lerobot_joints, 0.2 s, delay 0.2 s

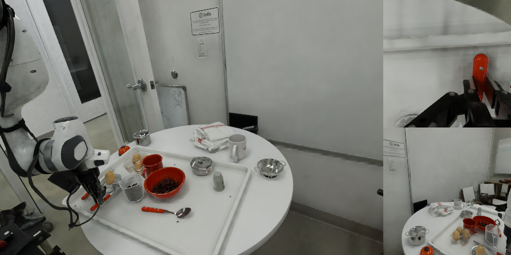R joints 14 37 3 -140 -19 177 36, 407 164 37, -2 2 -100, -1 100 2, 15. Camera 133 -518 585, 73 53 -43, 53 -84 -13
{"j1.pos": 14.5, "j2.pos": 37.2, "j3.pos": 2.6, "j4.pos": -140.1, "j5.pos": -18.9, "j6.pos": 177.2, "j7.pos": 35.6, "grip.pos": 17}

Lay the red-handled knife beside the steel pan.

{"j1.pos": 17.4, "j2.pos": 39.5, "j3.pos": 0.0, "j4.pos": -139.2, "j5.pos": -18.9, "j6.pos": 179.0, "j7.pos": 36.8, "grip.pos": 0}
